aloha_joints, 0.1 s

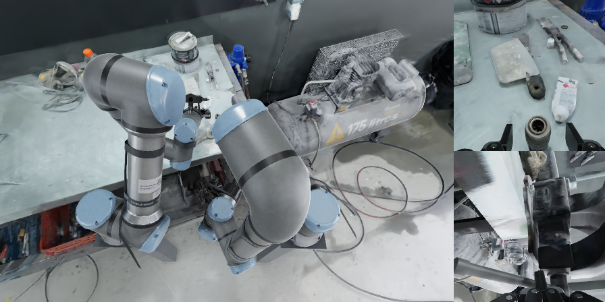R joints 26 -118 -142 -89 55 91, 228 -136 22, 87 -47 -16, 7 -20 98, 0. L joints -109 -123 -139 42 104 -12, 494 82 46, 77 -2 -63, -3 -100 -1, 57. Camera -200 -42 957, 47 -1 -88, 0 -100 2
[-1.911, -2.152, -2.425, 0.727, 1.818, -0.204, 0.65, 0.450, -2.056, -2.472, -1.556, 0.952, 1.591, 0.00]

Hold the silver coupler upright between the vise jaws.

[-1.866, -1.939, -2.338, 0.176, 1.726, -0.229, 0.64, 0.450, -2.056, -2.472, -1.556, 0.952, 1.591, 0.00]
